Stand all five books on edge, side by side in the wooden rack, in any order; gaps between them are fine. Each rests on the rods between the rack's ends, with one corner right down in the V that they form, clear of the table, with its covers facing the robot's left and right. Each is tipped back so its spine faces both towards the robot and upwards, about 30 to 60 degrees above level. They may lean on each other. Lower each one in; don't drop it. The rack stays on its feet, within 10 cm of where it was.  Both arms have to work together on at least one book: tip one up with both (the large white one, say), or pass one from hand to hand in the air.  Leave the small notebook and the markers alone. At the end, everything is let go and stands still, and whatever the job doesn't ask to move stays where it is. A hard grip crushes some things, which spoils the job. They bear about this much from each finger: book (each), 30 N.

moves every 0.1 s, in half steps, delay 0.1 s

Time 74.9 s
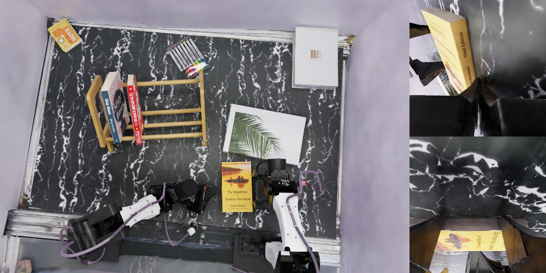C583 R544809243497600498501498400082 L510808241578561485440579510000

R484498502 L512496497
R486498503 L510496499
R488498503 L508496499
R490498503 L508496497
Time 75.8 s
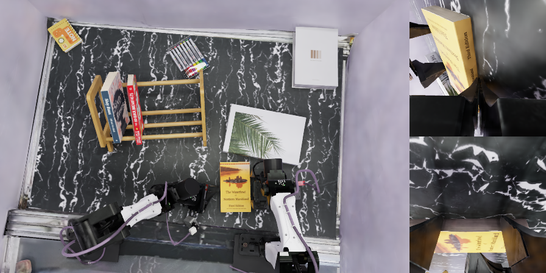C583 R543809243499600498501498400082 L511808242577562486439579509000

R490496501503500506500 L506496497
R490496501503500506500 L506496497
R490496501501500506500 L506496497
R490496501501500506500 L506496497
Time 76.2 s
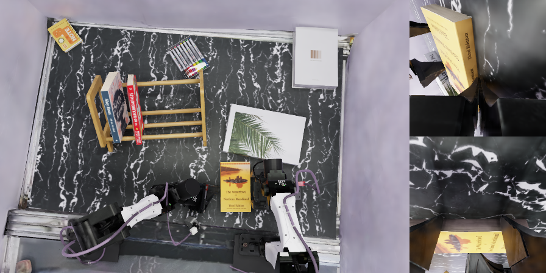C583 R543809243499600498500498400082 L511808242577562486439578508000

R490496501 L506496497
R490496501 L506496495
R490496501 L506496495
R490496501 L506496497
R490496501 L508498495
R490496501 L512498495
R492498503 L515498493
R492498503 L523500490
R490498503 L525500490500502498514
R490498501 L527500487500502496505
R488498501501498506500 L525498488499504490507
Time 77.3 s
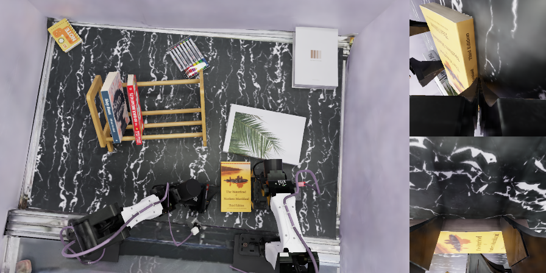C583 R544809243500600498499498400082 L511808242577563487438578507002

R484498502501498510500 L500500500500500500500
R488498501501496506500 L500500500500500500507
R488498501501496506500 L500500500500500500507
R488498501501496506500 L500500500500500500507
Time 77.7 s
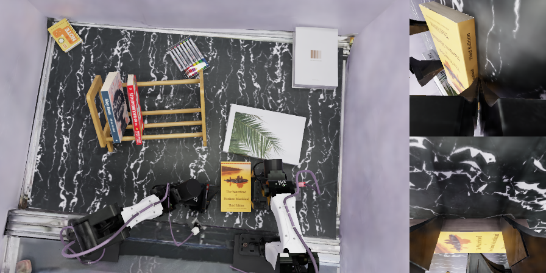C583 R543809243500600498498498400082 L511808242577563488437578506000

R488498501501496506500 L500500500500502496507
R488498501501496506500 L500498500499502494507
R488498501501496506500 L502494500499502486511
R488498501501496506500 L504490500498504476511
R486498501501496508500 L504488498497504468517
R482498502501496510500 L506486495496506462513
R482498502501496510500 L509482493496508460521
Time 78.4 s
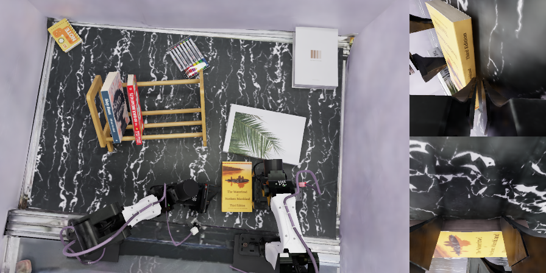C583 R545809243502600498498499400082 L511807243581557488443582506011

R478498502501496512500 L510480495496508460516
R478498500501496512500 L512476497496506462526
R472498501500496516500 L514476497494504462519
R472498501500494516500 L516474497495502468524
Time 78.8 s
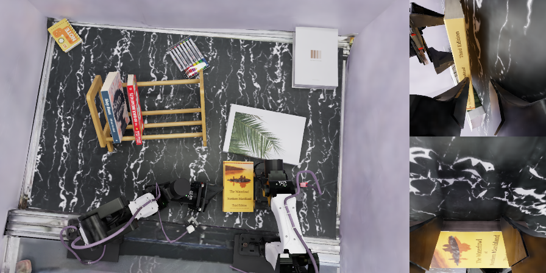C583 R546809243504600499497499400082 L512804243590541485459591506034

R468498501500494518500 L516480495493502472514
R468498499500492518500 L515480491494502480516
R468498499500492518500 L515484489495504484509
R466498497500490518500 L517482488495504486513
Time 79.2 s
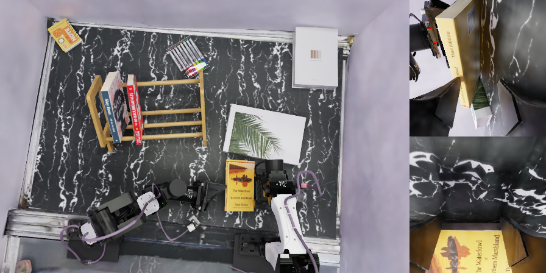C583 R546809243505600499495500400081 L515802244595529486471596504056

R468498497500490516500 L519484486497506488508
R470498497498490516500 L521486486497506490511
R476498496497490512500 L521490486497506492507
R476498496497490512500 L519492484497506494507
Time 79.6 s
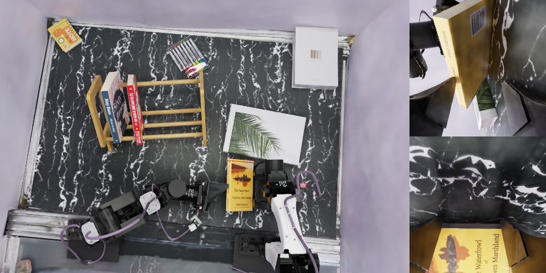C583 R545809243502600500495500400081 L517799245596523486477597503070

R478498496499490510500 L513498485496504496500
R482498498499490510500 L507506485494504501500
R488498497499492506500 L503514486494504505500
R496500498498494502500 L499520488493504507500
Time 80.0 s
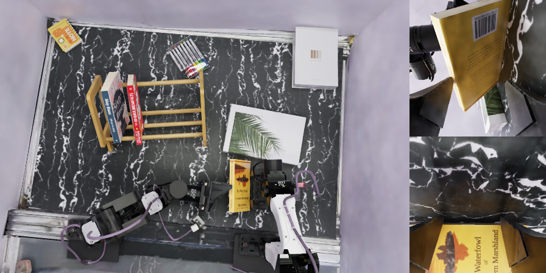C583 R542809243497600500497500400081 L519795244597518486483598505075

L497526488493504509500
R506502499 L493528489493502509500
R506502499 L493530489493502511500
R508502501 L493526489493502509500
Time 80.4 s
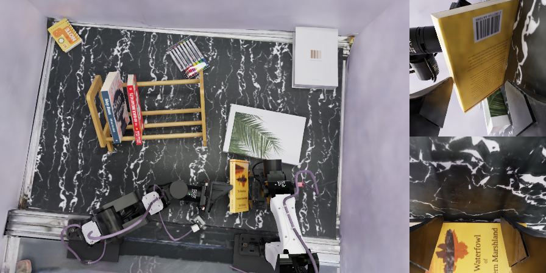C583 R541808243495600500498500400081 L520794244598516485484599505075

R508502501 L493526491493502509500
R508502501 L493526491493502509500
R506502501 L493526491495502509500
R506502503 L493526491495502509500
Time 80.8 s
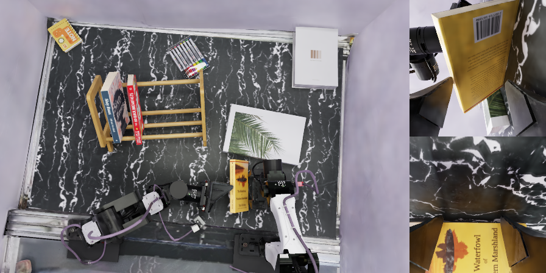C583 R541809243495600500499500400081 L520794244598516485484599505076

R506502501 L493526491495502511500
R506502501 L493526491495502511500
R506500501 L493526491495502511500
R506500501 L493526491495502511500
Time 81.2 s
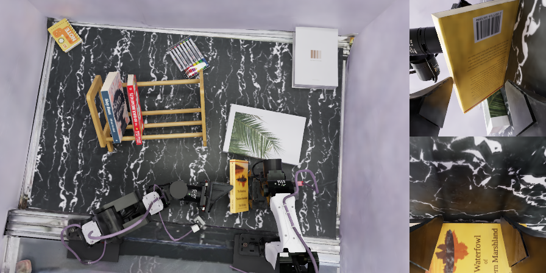C583 R541809243495600499500499400081 L520794244598516485485599505076

R508500501 L493524491495502509500
R510500501 L493522491495502509500
R514500501 L495516492494502505506
R518500500 L497510492494502503506
R520500500 L499504492494502499509
R520500498 L503494492495502494505
R518500498 L503492494495504494500
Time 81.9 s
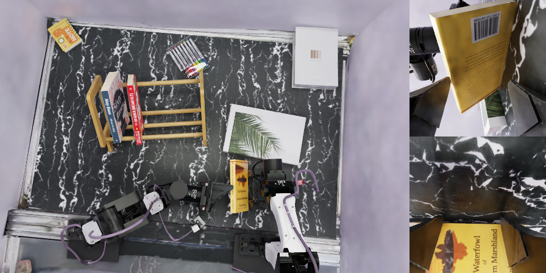C583 R541809243495600499502500400081 L520795244598516485484599503085

R518500500500506498500 L503484494497504490505
R518500500500508496500 L506480495497504488505
R518500500500508496500 L505480493497504488506
R520502500499508492500 L506482495497502490500
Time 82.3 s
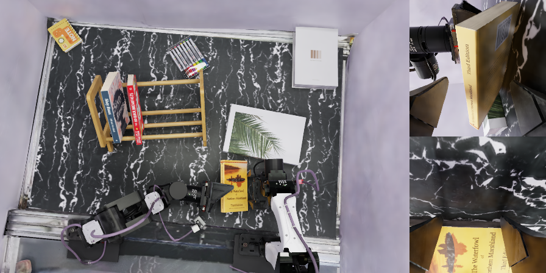C583 R541808243493600499504500400081 L520795243598514485486599501089

R522502500499510492500 L504486496497502492500
R522502500499508492500 L504488496499502494500
R518502500499508492500 L504488496499502494500
R514502499499504492500 L504488496
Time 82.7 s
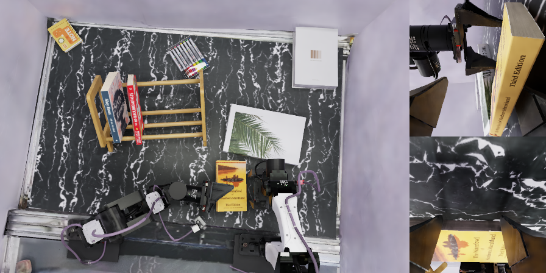C583 R542808243493600500502500400081 L520794243598512485488599501091

R508502497499504494500 L504488496
R504500498 L504488496
L504488496
L504488496
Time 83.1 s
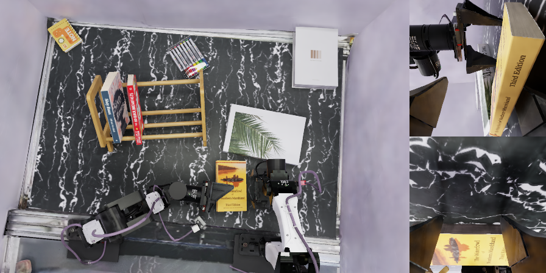C583 R543809243496600499501499400081 L520794243598512485488599501091

L504488496
L504488496
L504488496
L504488496
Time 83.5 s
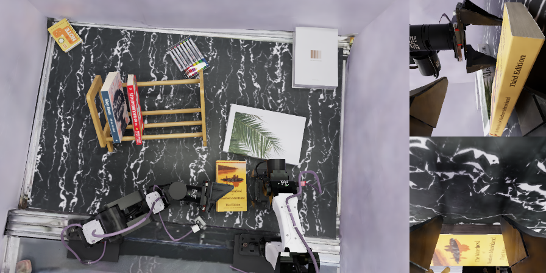C583 R543809243496600499500499400081 L520794243598512485488599501091

L504488496
L504488496
L504488496
L504488496
L506490495500500500500
L508492495501496506500
L512496497502486520492
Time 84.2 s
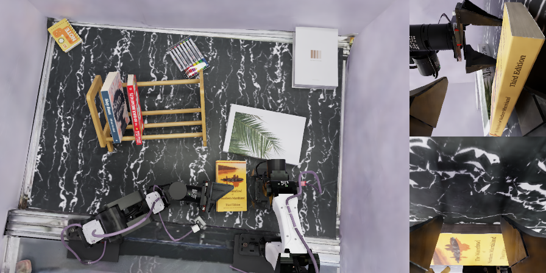C583 R543809243496600500500500400081 L521794243598512485488599501091

L514500499503478534492
L510504499506476538481
L507498507507474535487
L500492520510478521473
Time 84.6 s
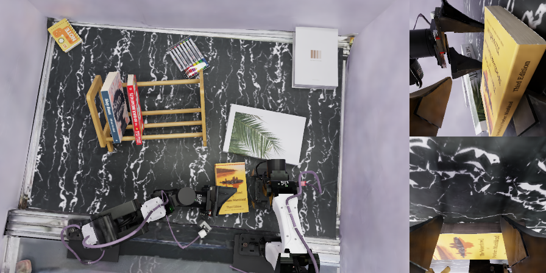C583 R543809243496600500500500400081 L522799241595531491469595497075

L496488524511482511482
R502500498 L492490523512488501468
R502498500 L492486523512492495480
R512486499 L492486523511494491469
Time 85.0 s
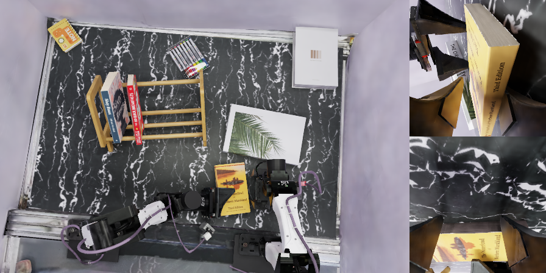C583 R543809243496600500500500400081 L521804240591542497458591495040

R520474500 L496480522513494487481
R532456501 L494472523513494485478
R541440506 L486480519509494493485
R535442511504494502500 L474462521508494497481
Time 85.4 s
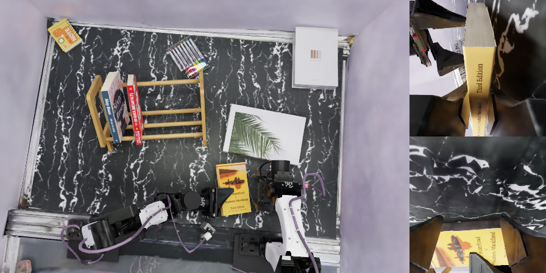C583 R546806242496600498498498400081 L522802241592538497461592497019

R527452508502492502500 L469442517508494497481
R514470503500492502500 L471438515508496497481
R506480503500494500500 L476428518507496493490
R505486508 L484418522509496489490
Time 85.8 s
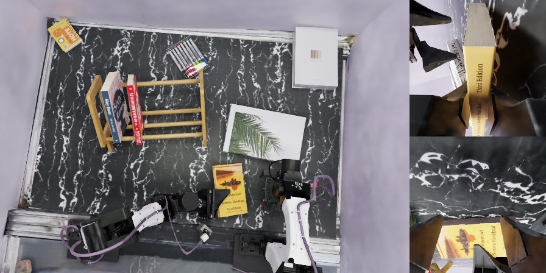C583 R550800242496600499499498400081 L519801239590543497457590496019

R503486512 L486410523511496485490
R503486514 L490406523512496481490
R503486516 L496402526512496477490
R503488514 L502400526514496475490
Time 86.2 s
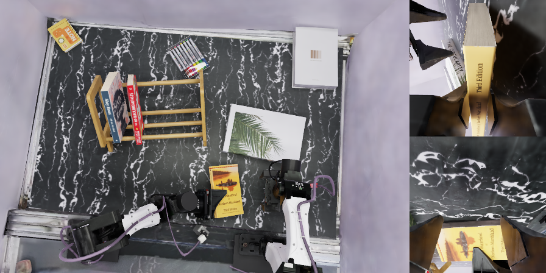C583 R550800242496600498499498400081 L515800239587548496452587494019

R503494510 L505396528515496472490
L507392528515496470490
L509388529517496468490
L511386529517498466490
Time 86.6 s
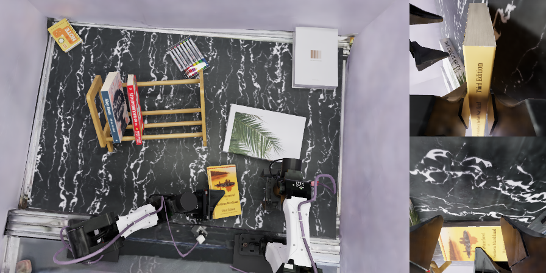C583 R550799243496600500501500400081 L514799238586551496449586493019

L515386529519498466490
L517388531519498464490
L519388528521498462490
L521388528521498462490
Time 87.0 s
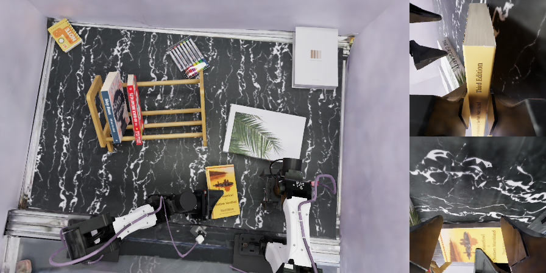C583 R551799243496600500500500400081 L512799239585552496447585492019

L521388528521498462490
L521388530521498462490
L523390528521498462490
L526400522519500464490
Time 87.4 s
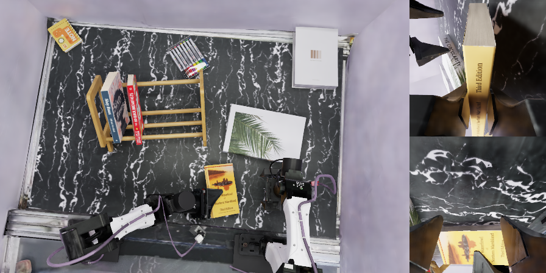C583 R551799243496600500500500400081 L512797240586551497449586491019

L527418513517502468490
L525440508514502475490
L521456506510502481490
L516464504508502483490
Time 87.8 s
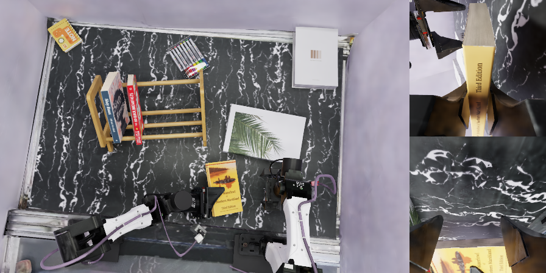C583 R551799243496600500500500400081 L513789242590544500456590496019

L513470505505500487490
L510478503503500490490
L506488501501500494490
L504494502
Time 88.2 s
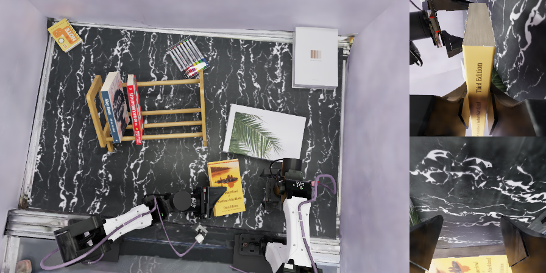C583 R551799243496600500500500400081 L515786242592539500461592499019

hold
hold
L500506500
L500506500
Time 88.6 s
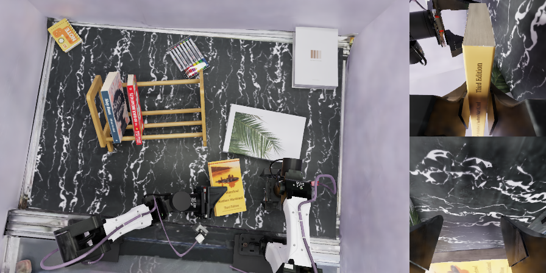C583 R551799243496600500500500400081 L515785242593537501463593499019

L500504500
L500504500
L500504500
L500504500
L500504500
L500504500
R503492516502490500500 L494488503492496501490
R509484531506482499500 L488472505486490497490
R521468572514460495500 L471432515469478493490
R529458598519442492500 L456388522456466484490
R538458625521426486500 L439362534442450479490
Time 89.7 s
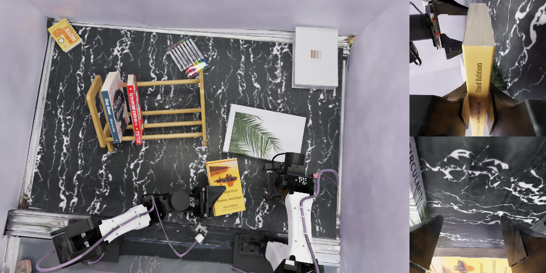C583 R552795250497600504509505401081 L513782243593537502463593491019

R545466636522418482500 L430360541434440478490
R552480642522414478500 L422388550424430483490
R558492647522412474500 L419412560418424486490
R562498651523412470505 L415440574415414490490
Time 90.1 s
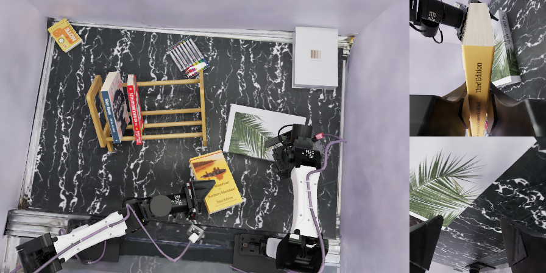C583 R558789273499599515544514411081 L505757248595525517483590460019

R563500657527412465505 L412456585415408490490
R563500657528414461506 L412468595419402490490
R563496657530416459500 L409476601423398489490
R560494651528422457500 L407484605429394489490
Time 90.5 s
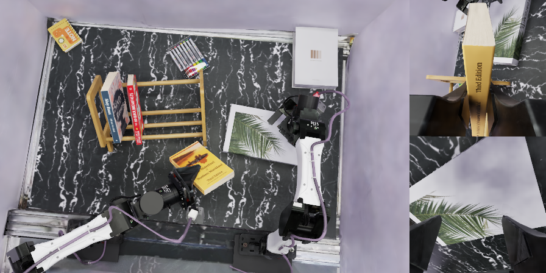C583 R566789297502596528577516438086 L495746260585530544512570429019

R556496643528426457500 L410494609431392488490
R547498620524438462500 L412516611433392488490
R540500601521448466500 L410528609434394486490
R529498570515464472500 L412538607440394482490
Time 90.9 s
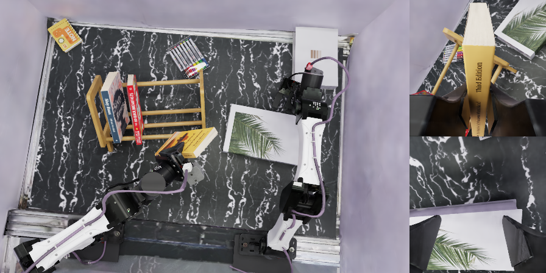C583 R573789317505591540594509468087 L485740277560541569553544427019

R521494550512476479500 L417540604446394479490
R515494531509486485500 L429546599456398476490
R508494523509492489500 L439552596461402474490
R506498520507494493500 L446558585469408475490
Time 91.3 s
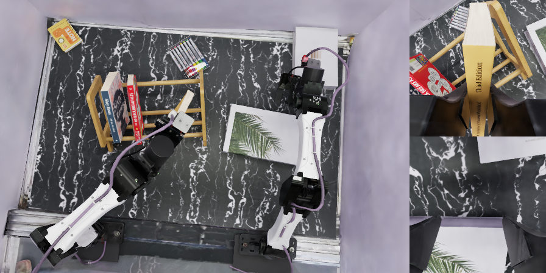C583 R575789323507589544598503480087 L476743295530554579586521453019

R506500518507496493500 L451558581476414476490
R503500516506498495500 L458556566484426479490
R503500516506498495500 L463554554490436483490
R503500514506498495500 L467552533495452490490
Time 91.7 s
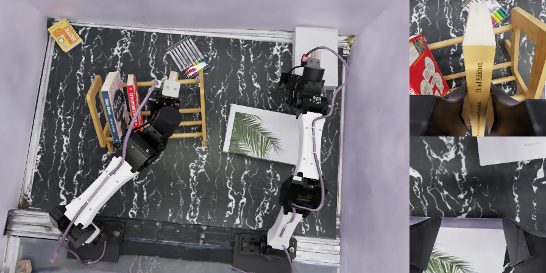C583 R576788323507589545598502481087 L473751309509561579599505485019

R503502512 L474548519497464494490
R501504508 L479538510500474500490
R498506502 L480536504500480502490
R496506498 L480534504501484506490
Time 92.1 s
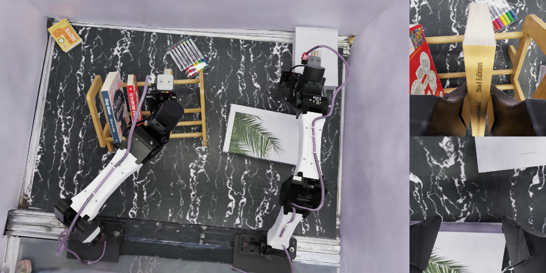C583 R577788325508587548598501482087 L471756312503563578600498497019

R496506496 L480530502501486506490
R495504494 L480524504501488508490
R497504494 L480520504501488508490
R498504496 L480518502501488508490
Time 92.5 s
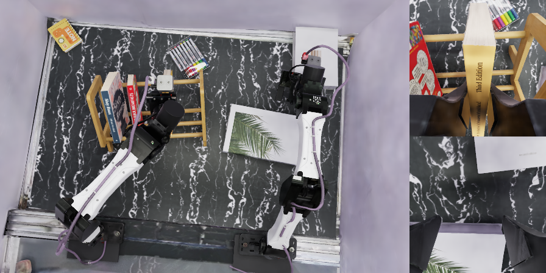C583 R577788325509587548598500482087 L471757312502563578600498499019

R500504496 L480518502501488508490
R500502496 L480518502501488508490
R500502496 L486514501501492506490
R498504496 L492510501500496504490
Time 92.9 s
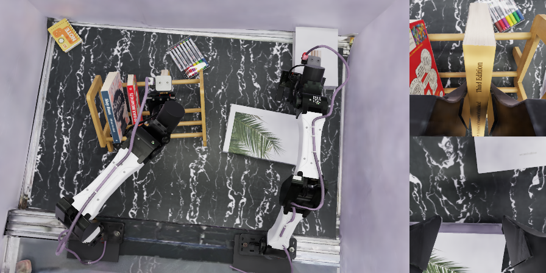C583 R577788325509587548598500482087 L469759313498562578600500502019

R498502496 L498506500
hold
hold
hold
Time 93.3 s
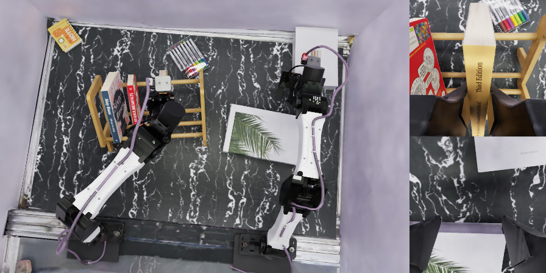C583 R577789325509588547598500482087 L469760313496562578600501504019

hold
R500504498 L504506498
R500508496 L506514497
R499522494 L508528495498500500490
R500528496 L509538493
R500530502 L508540495
R501524508508500499500 L506542497
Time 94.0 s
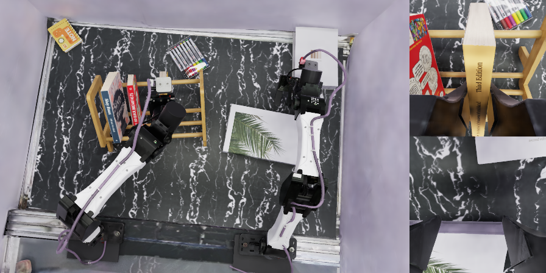C583 R576795322508590543598500482087 L468764313495563578600502505019

R501508514512500499500 L506526499
R503502516512500499500 L508518501
R503500514512500499500 L508512501
R501498512512500499500 L506514501
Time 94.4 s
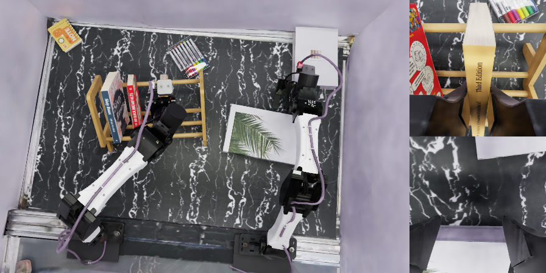C583 R576801321508590543598500482087 L468769313495563577600502505019

R499492512512498499500 L504512500
R499486512512498499500 L504510500
R501480512514500499500 L504510500
R499480508512498499500 L504514498
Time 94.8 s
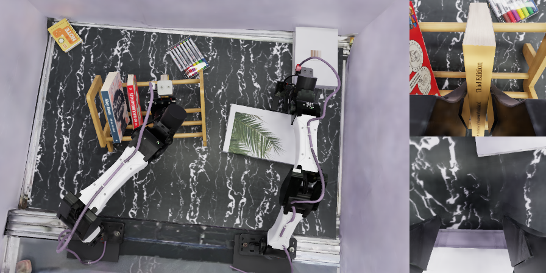C583 R576805320508590542598500482087 L469771313495563578600501505019

R499476506512498499500 L504514496
R499466510514498499500 L504512498
R499462512516498498500 L504510498
R499460514516498498500 L504506500
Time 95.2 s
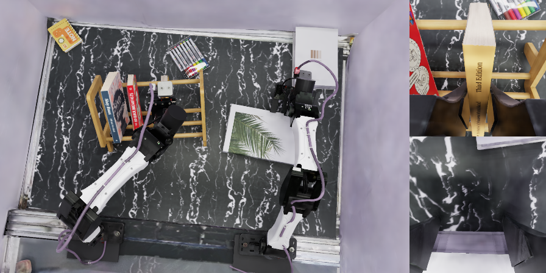C583 R576808318507591541598500482087 L468773313495563578600501505019

R499460514514498499500 L504506498
R499460514512498499500 L504504498
R499458514512498499500 L504504496
R499458514512500499500 L504504496
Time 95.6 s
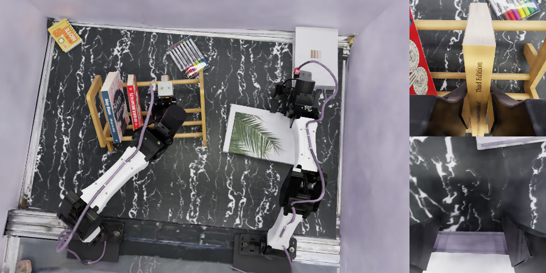C583 R576808318508590542598500482087 L469773313495562578600501505019

R499458514512500499500 L502504496
R499460514512500499500 L502502496
R501466512510500499500 L502502496
R501478508508500499500 L502502496
R500496504 L502502496
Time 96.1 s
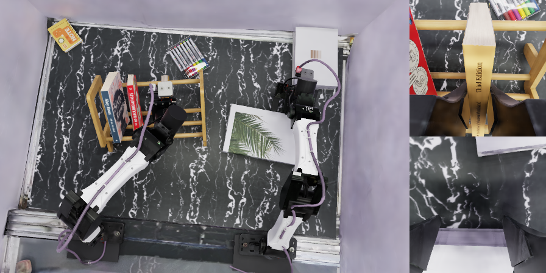C583 R576803320508588547598500482087 L469773313495562578600501505019

R500508500 L502502496
R500510498 L502502496
R500510498 L502502496
R500510496 L502502496
R500510498
R500508498
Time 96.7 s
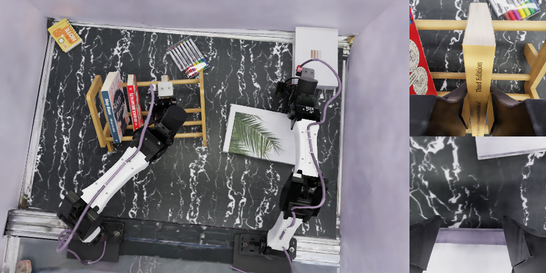C583 R576802320509587548598500482087 L469773313495562578600501506019

R500506500
R500506500
R500506500
R497506494 L502502498498502500507
R497506488
R496506476 L502502498498502500517
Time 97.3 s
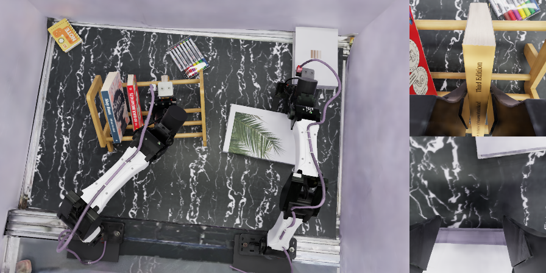C583 R576802320509588548598500482087 L469773313495562578600501506019

R497502468 L502502498498502500516
R499490468502504500500 L501498492498502500515
R500474474506506499500 L497492488
R504470474506508497500 L497476468
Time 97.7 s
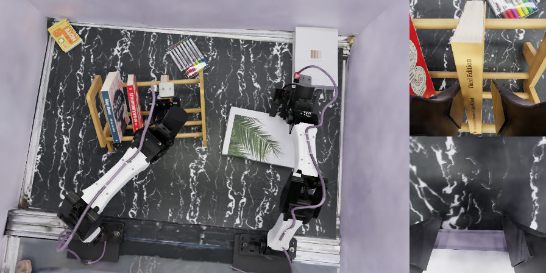C583 R575807314508589544598501481087 L469773312496562578600501505036

R505476471506510499500 L495458446
R507480465504516500500 L491440429
R510482459502520498500 L485422421498496500500
R513482467502518498500 L477438444500494500500
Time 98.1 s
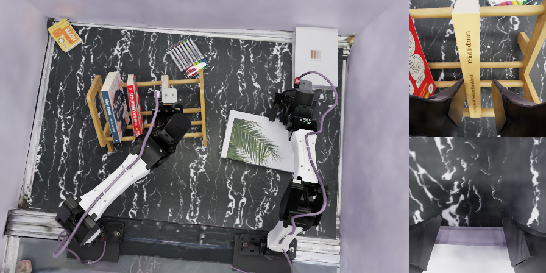C583 R574806310509589545598501479087 L472770305498563577600501502037

R515482464502520498500 L464448461494492505500
R514484460502522498500 L458450478493492507500
R513486451500526500500 L453446488489492509500
R513486445500528500500 L449440497489492507500
